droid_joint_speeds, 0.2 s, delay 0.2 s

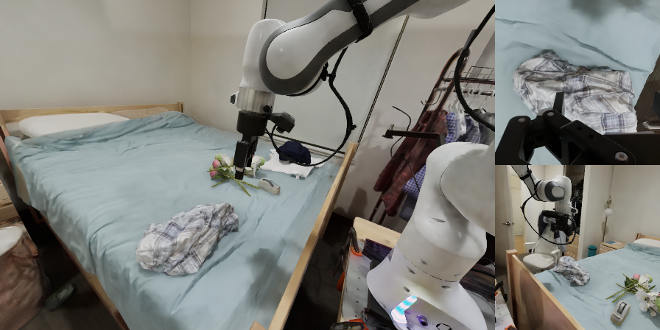R joints 8 -14 3 -143 5 132 -12, 445 94 303, 4 6 -100, -35 93 4, 88. Camera 192 477 537, 48 -77 -42, -82 -57 10

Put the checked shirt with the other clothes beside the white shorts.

[-0.06, 0.75, 0.00, 0.55, -0.12, 0.14, -1.55, 0.00]
